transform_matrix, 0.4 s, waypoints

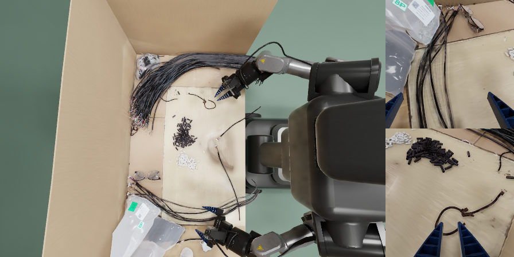R 270 -274 73, 65 46 -61, 59 -81 1, 18. L 347 304 130, 79 -24 -57, -28 -96 1, 101. Camera 405 -11 1096, -1 -10 -100, -100 -2 1
right matrix: 0.486 0.585 0.649 0.270 0.362 -0.811 0.460 -0.274 0.795 0.011 -0.606 0.073; gripper: 0.018
left matrix: 0.547 -0.284 0.787 0.347 -0.155 -0.959 -0.238 0.304 0.822 0.008 -0.569 0.130; gripper: 0.101

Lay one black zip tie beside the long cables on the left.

right matrix: 0.453 0.667 0.591 0.255 0.414 -0.745 0.523 -0.261 0.789 0.007 -0.614 0.051; gripper: 0.017
